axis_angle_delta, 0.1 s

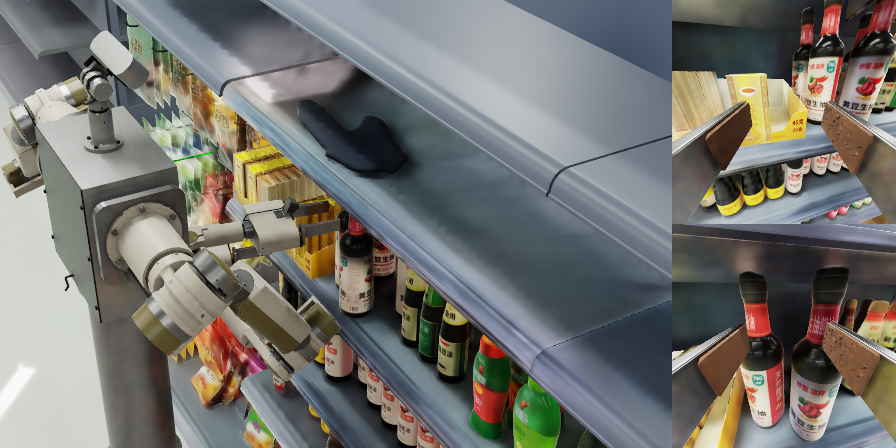R 461 33 220, 98 -19 0, -19 -98 0, 68. L 381 191 97, 97 -25 0, -25 -97 0, 66. Camera -428 -1586 1343, 42 74 -53, 87 -49 0

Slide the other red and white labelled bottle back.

right position: 0.2 0.6 0.0; rotation: 0.39 -0.80 0.46 0.2; gripper: 6.7
left position: 0.0 0.0 0.0; gripper: 6.7
